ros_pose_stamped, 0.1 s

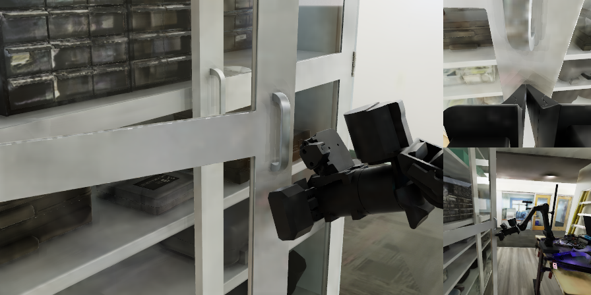R 499 66 96, 93 0 -37, -1 -100 -1, 0. Camera 66 650 398, 66 -70 -29, -73 -69 0
pose: {position: {x: 0.4991, y: 0.0664, z: 0.0961}, orientation: {x: -0.826, y: 0.005, z: -0.563, w: 0.002}}
gripper: {position: 0.0000}

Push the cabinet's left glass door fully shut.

pose: {position: {x: 0.5120, y: 0.0632, z: 0.0958}, orientation: {x: -0.826, y: 0.005, z: -0.564, w: 0.001}}
